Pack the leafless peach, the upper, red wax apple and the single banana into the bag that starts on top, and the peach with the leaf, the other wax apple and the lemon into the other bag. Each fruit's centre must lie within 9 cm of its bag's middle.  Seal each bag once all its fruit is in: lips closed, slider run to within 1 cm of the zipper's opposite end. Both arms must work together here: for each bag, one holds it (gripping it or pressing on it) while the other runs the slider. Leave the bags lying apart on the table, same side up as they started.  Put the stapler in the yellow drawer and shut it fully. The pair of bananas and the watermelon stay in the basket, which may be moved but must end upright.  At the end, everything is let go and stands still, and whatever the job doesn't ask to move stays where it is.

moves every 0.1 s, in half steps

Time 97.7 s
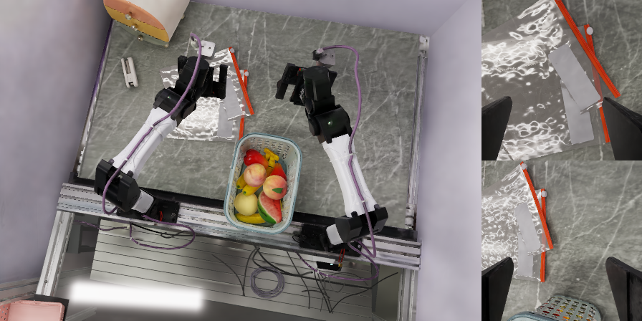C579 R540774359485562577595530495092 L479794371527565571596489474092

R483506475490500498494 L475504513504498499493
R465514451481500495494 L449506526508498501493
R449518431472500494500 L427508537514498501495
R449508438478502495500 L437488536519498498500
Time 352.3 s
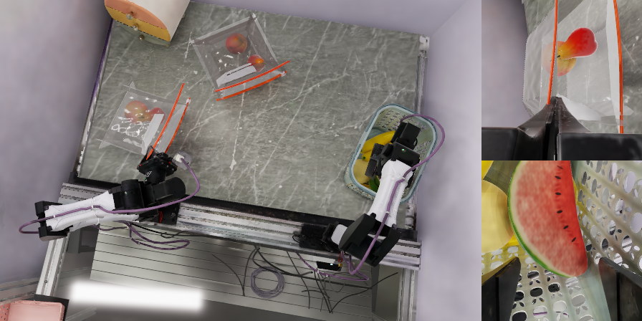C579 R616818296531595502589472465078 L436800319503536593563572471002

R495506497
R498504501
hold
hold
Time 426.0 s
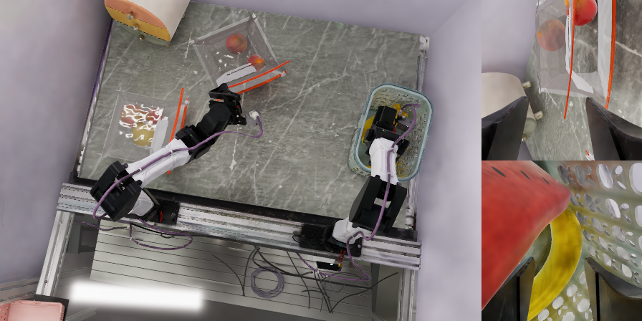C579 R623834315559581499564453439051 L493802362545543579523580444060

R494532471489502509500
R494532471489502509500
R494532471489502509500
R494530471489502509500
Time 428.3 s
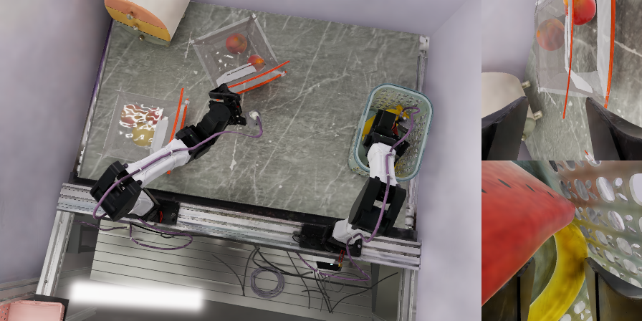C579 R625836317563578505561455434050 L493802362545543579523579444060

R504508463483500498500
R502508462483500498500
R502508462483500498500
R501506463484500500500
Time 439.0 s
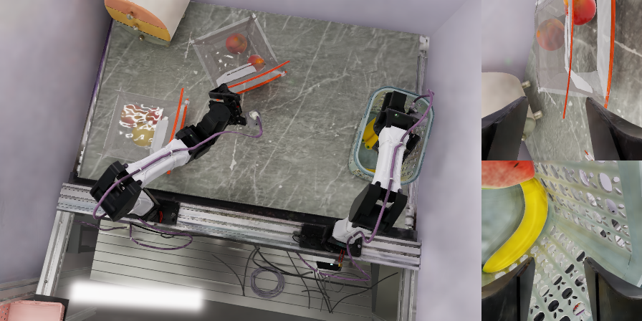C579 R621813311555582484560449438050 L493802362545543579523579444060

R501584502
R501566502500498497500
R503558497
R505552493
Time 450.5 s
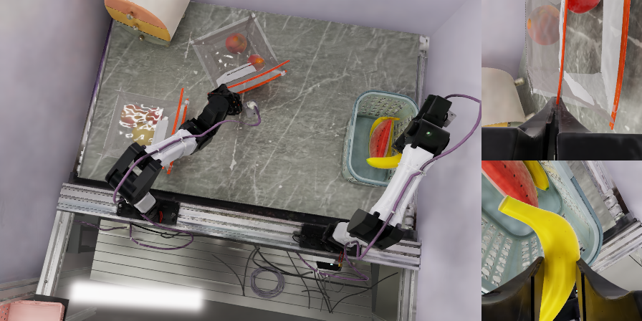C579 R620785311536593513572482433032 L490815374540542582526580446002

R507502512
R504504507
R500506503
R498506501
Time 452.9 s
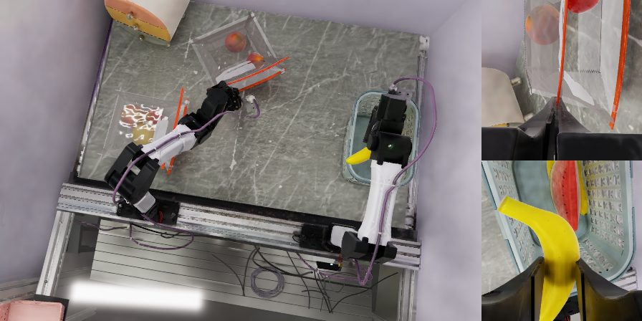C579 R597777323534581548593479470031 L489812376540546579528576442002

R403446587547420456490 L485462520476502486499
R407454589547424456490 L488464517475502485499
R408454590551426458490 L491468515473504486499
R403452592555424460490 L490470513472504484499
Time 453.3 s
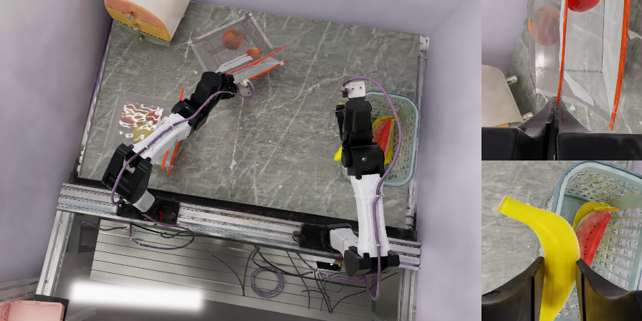C579 R580776333521567571593465506031 L486806381542552575534568434002

R397450595558420460490 L493472514472504484499
R388448597561418463490 L493476514472506484499
R381446597562414465490 L496482514470506486499
R372442597563410467490 L497492515469506487499
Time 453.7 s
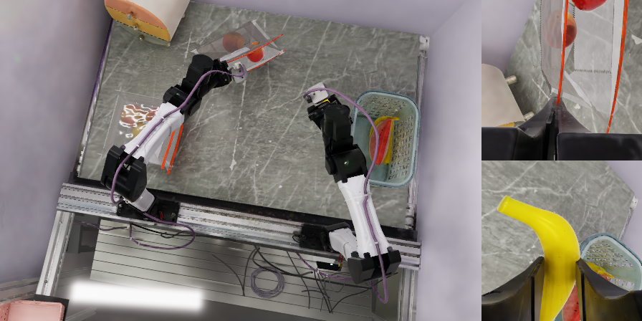C579 R564777345498552586578447534031 L484797384546555570539558429002

R368440592563410467490 L501510507472506492499
R364444590562408468490 L504524499478506495499
R362462587559408468490 L508530491485506497499
R362478581557408469490 L509528495490506498499
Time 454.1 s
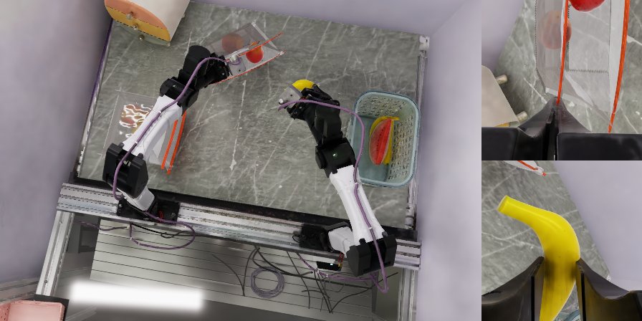C579 R548776357468537587551429549031 L483796384548560564539551424002

R356494576559404468490 L508520501493504498499
R348504573560400466490 L508518504
R345522570562398468490 L507516505
R346530564563398469490 L504514505
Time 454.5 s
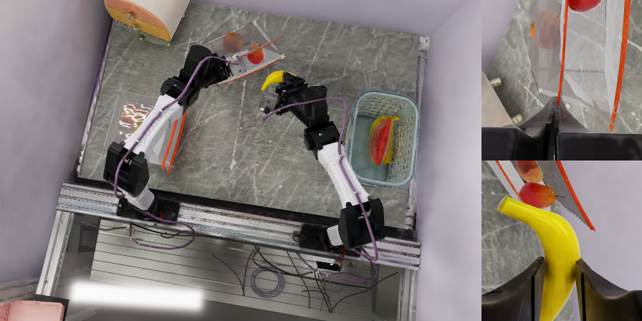C579 R529789369437534570514417554031 L485798384549561562538549422002

R347520563567398471490 L499508506
R347504563571396476490 L498500504
R387470538561422486490 L497498505
R426452511547448495490 L498496504
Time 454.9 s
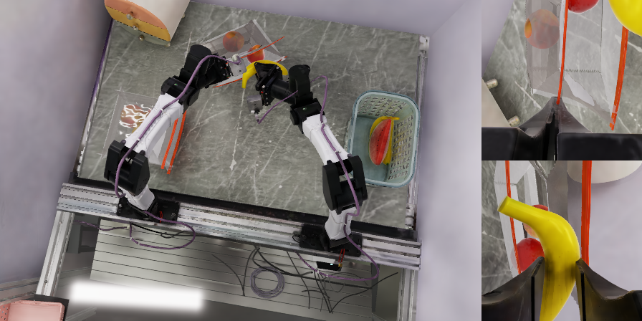C579 R511800380417532546484408537031 L485799384550562561538548421002

R462446485531470500490 L498496504
R474442487524480504490 L498496504
R481444492519486505490 L498496504
R482446494517490505490 L498496504
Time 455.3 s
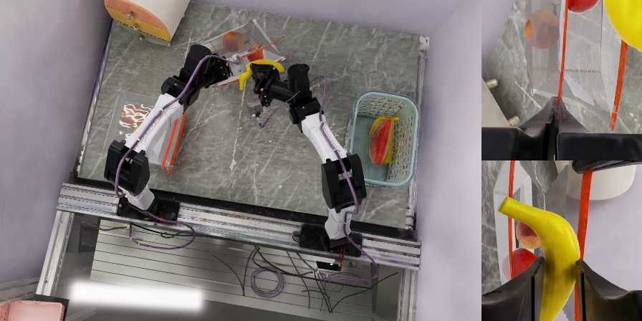C579 R509798379414530541481406529031 L485799384550562561538548421002

R486452496515492506490 L498496504
R492462496511496504490 L497496503
R497470497508498504490 L498496501
R502476499
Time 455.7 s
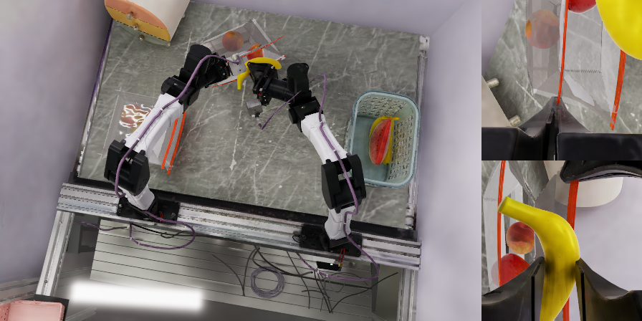C579 R507795379412527539481405525031 L484799385549561562538548421002

R503480500
R503488500
hold
R503506503
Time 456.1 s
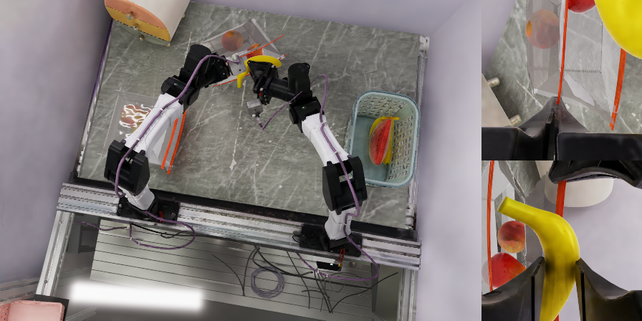C579 R507792379412526540482404522031 L484799385549561562539548422002

R503506503
R503506503
R503506503
R501506502
R501506502
R501506502
R501506502
R501506502
R489516514504508499490
R476522527513514497490
R465532536519518495490
R462550542519520495490
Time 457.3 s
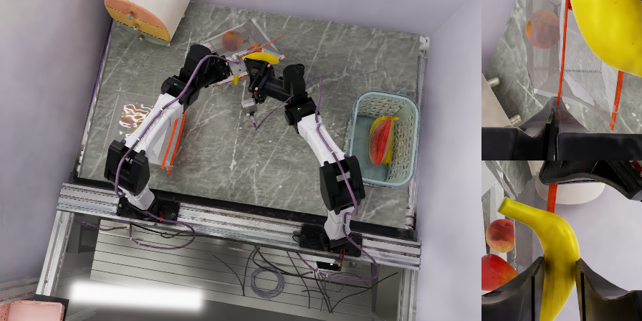C579 R503791380414523545482403516031 L484799385549561562539549422002

R470564542516520495490
R481564544515520496490
R488558539513516494490
R489554534512514496490
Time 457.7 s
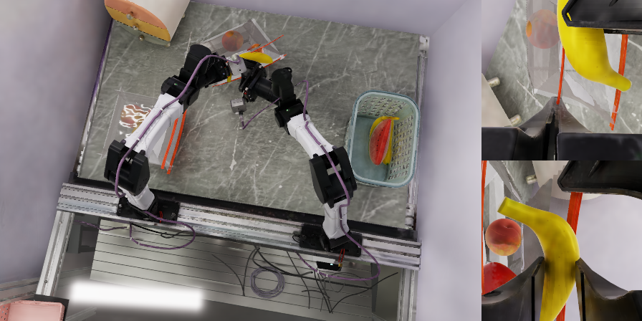C579 R499799385418523552481403513031 L484799385549561562539549422002

R490550529508510494490
R490544526508508494490
R491540523505506493490
R489540522505504493490
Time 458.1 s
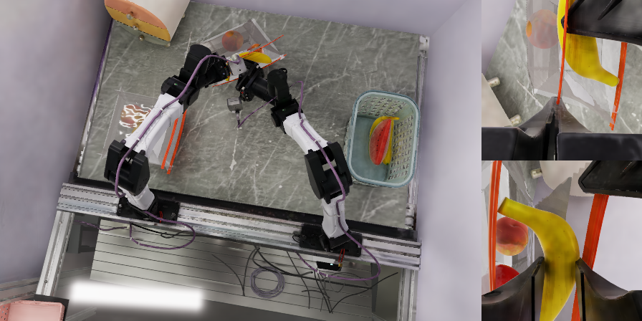C579 R498803388420523555480403513031 L484799385549561562539549422002

R490536516503504495490
R493532511503502495490
R496528508503502495490
R498524507
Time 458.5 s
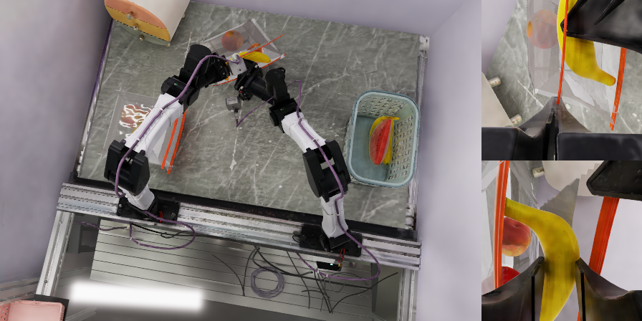C579 R498805389420524555479403513031 L484799385549561562539549422002

R497524505
R497524505
R497522505502502496522
R498516504502500499522
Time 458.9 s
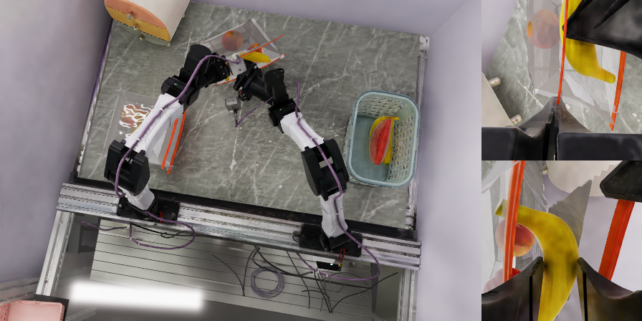C579 R497808389421525556478403512042 L484799385549561562539549422002

R498504501502500499518
R500496500
R500494500
R500494500
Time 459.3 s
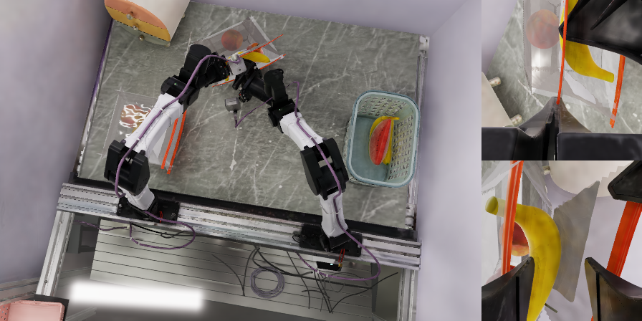C579 R497808389421525556477403512051 L484799385549561563539549422002

R500494500
R500494500
R500494500
R508490494
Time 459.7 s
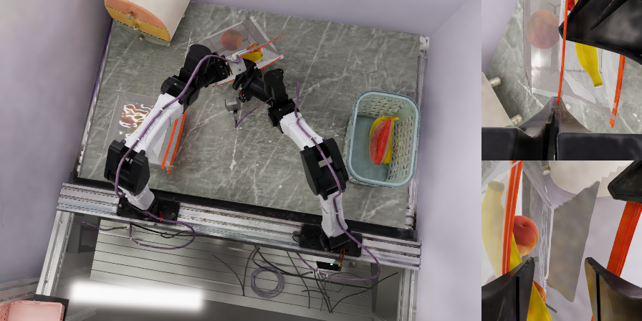C579 R497808389421525556477403512051 L484799385549561563539549422002

R514486491
R518484488
R518484488
R524482485
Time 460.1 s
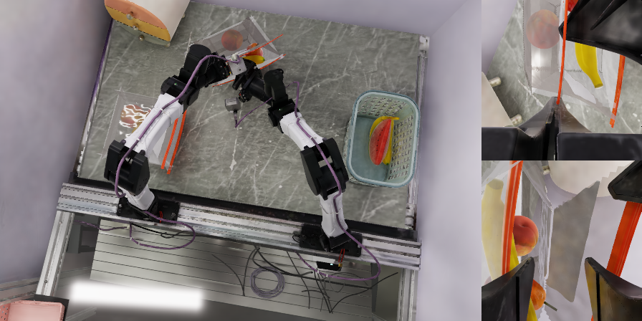C579 R497808389421525556477403511051 L484799385549561563539549422002

R529478482
R532476479
R533476481
R530480480
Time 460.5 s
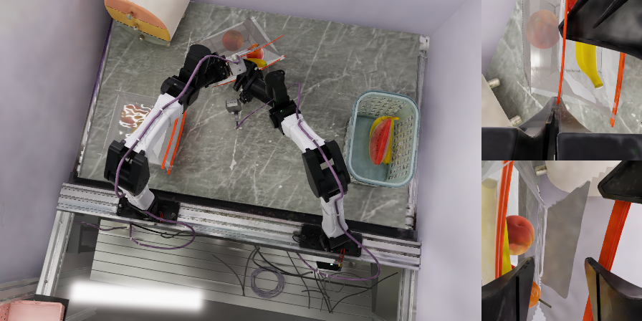C579 R498806388421525556477403510052 L484799385549561562539548421002

R526488484
R524492485 L497502503
R523496487
R523496487
R521496488
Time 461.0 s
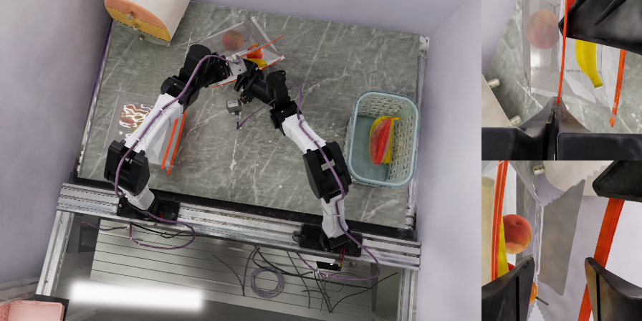C579 R499805387421524556477403510052 L484799385550561562539548421002

R521496488
R518496490
R511500494
R503506495
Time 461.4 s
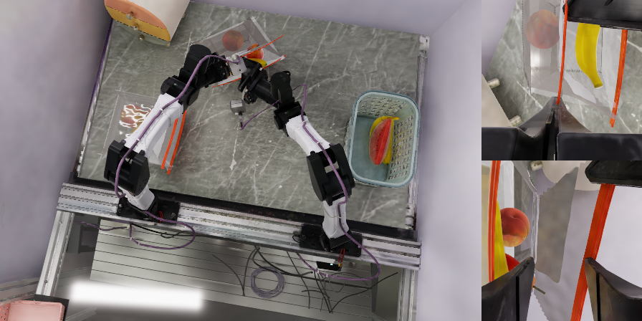C579 R501803386421524557478403510052 L484799385550561562539548421002

R499512496
R500512497
R499508498
R500506500
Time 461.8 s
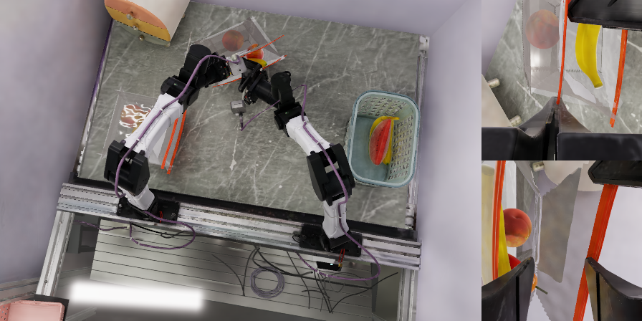C579 R502804386421524556478403510052 L484799385550561562539548421002

R500506500
R501506502
R501504502
hold
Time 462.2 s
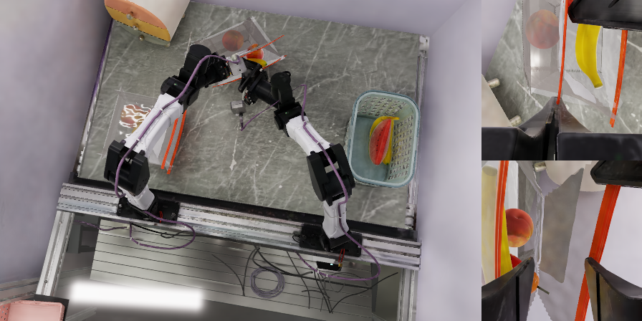C579 R502804386421525556477403511052 L484799385549561562539548421002

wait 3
R515504506493504498491
R530506512488508494491
R542506517482512494482
R552498522481514492487
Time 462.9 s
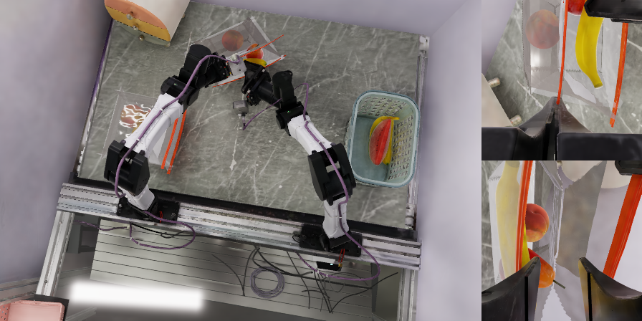C579 R505809386423532555475405519036 L484799385549561562539549422002

R553482527484516493482
R550470526486516493487
R543472527488518494482
R538480528486518493489
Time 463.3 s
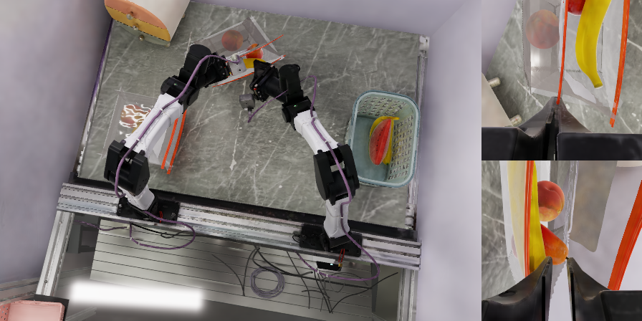C579 R513810389429540557472409529014 L484799385549561562539549422002

R531492532486518493491
R525500534486518493500
R520514538485520491492
R519532539482520491495
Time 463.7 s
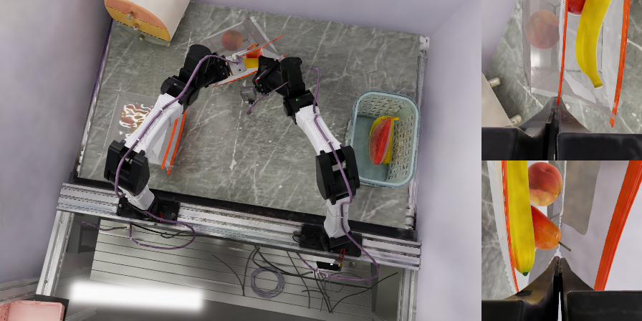C579 R516806393434544561471411534001 L484799385549561562539549422002

R515542531484516493500
R512544521485512494500
R504542520489508496500
R494532531494508499500
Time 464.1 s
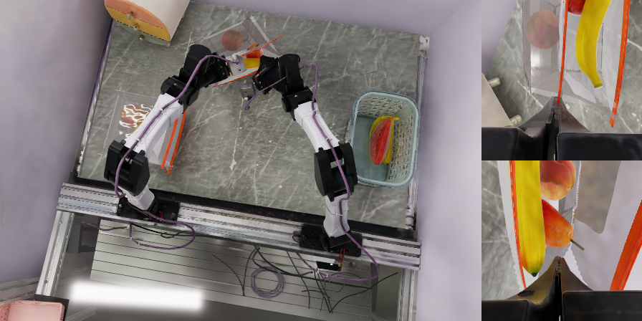C579 R517810395438550560469413540000 L484799385549561562539549422002

R489530540496506501500
R486534543496506501500
R486534543496506501500
R487534541497506500500
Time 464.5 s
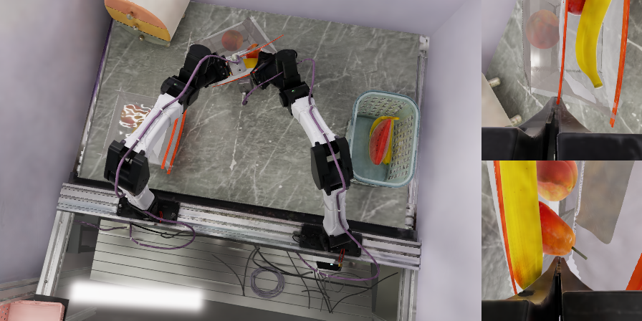C579 R516813400439550561470414540000 L484799385549561562539549422002

R483532540
R482534538
R484528528
R485522517
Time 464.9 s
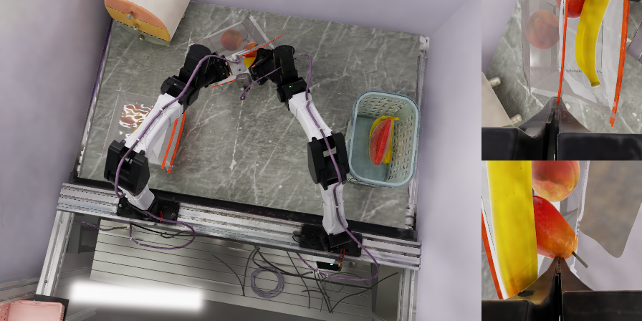C579 R515816404439550562470414540000 L484799385549561562539549422002

R488518510
R488514510
R493504498
R497498484
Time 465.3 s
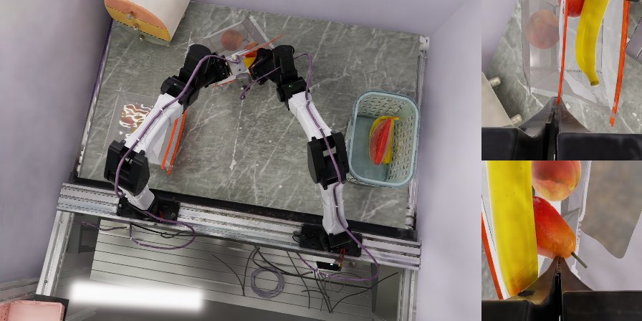C579 R515816404440550562470414541000 L484799385549561562539549422002

R504490471
R510482458
R512460454
R511438457507502505500
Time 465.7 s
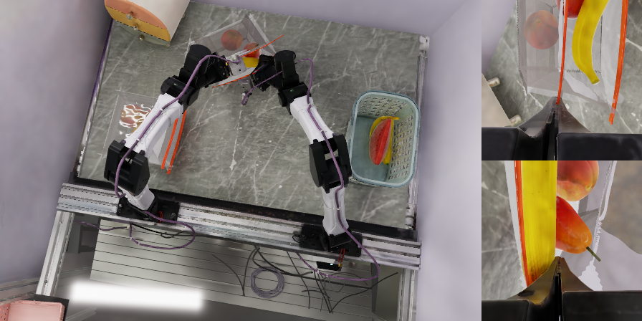C579 R517818399441554560469416545000 L484799385549561562539548421002

R507444471507500505500
R503458485507500505500
R499474496505500503500
R499486496
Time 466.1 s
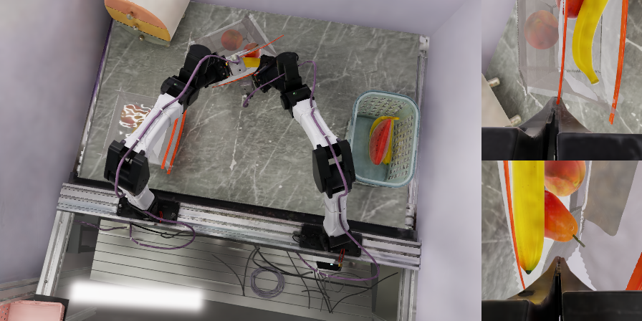C579 R518813396440552561470415543000 L484799385549561562539548421002

R499486496
R499488496
R499486496
R499484498
R497482500
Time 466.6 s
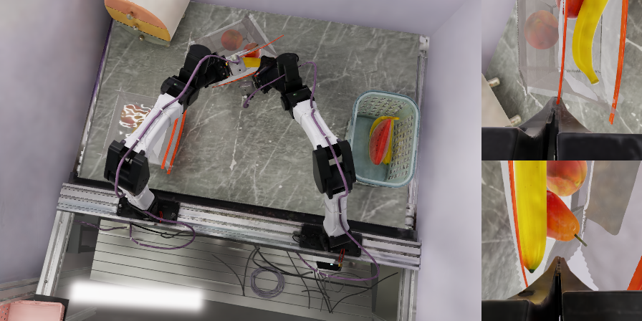C579 R518813396440552561470415543000 L484799385549561562539548421002

R497486500
R497494500
hold
R499506498
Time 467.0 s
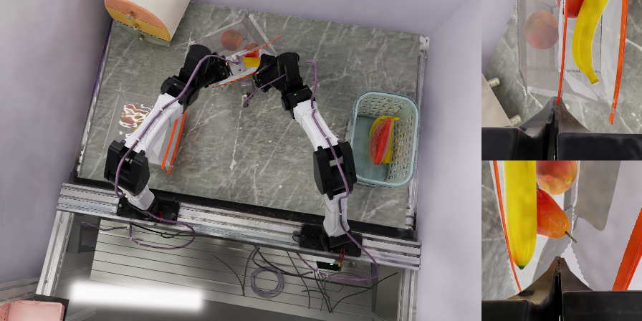C579 R518811396440550562471414541000 L484799385549561562539548422002

R499506498
R499506498
R499508498
R499506498
R499506498
R499506498
R499506498
R502504480491502495500
R507500461484504490500
R507504448476506483500
R507500445472508479500
